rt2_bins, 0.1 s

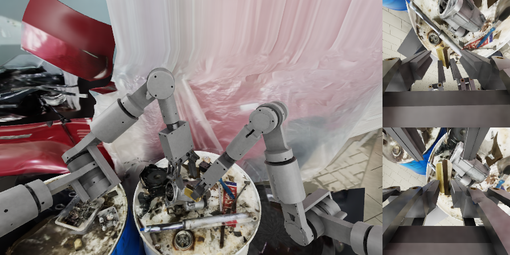R 478 -15 251, 11 40 -91, 79 -59 -16, 21. L 506 23 282, -15 -18 -97, 76 -65 0, 53. Base. Camera 102 2 786, 82 1 -58, 1 -100 -1

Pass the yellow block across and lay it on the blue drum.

0 129 128 133 130 131 128 255 128 128 128 128 128 128 69 128 128 128
